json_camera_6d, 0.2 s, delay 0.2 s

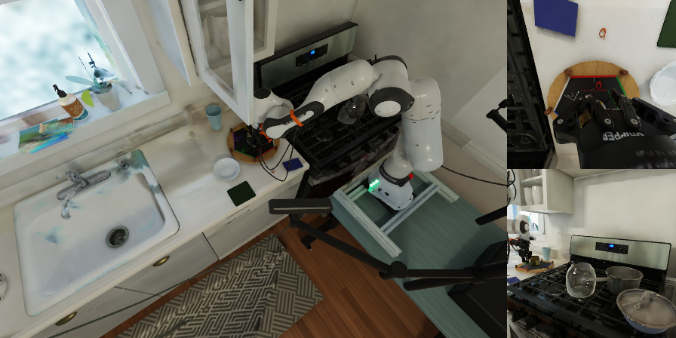R 28 -123 1233, -2 52 85, -83 46 -30, 44. Camera 1056, 0 -53 -85
{"arm": {"position": [0.028, -0.123, 1.233], "rotation": [0.552, 0.715, -0.430, -0.834, 0.463, -0.300], "gripper": 0.044}}

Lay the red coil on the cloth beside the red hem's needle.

{"arm": {"position": [0.051, -0.139, 1.196], "rotation": [0.545, 0.712, -0.443, -0.838, 0.467, -0.282], "gripper": 0.088}}
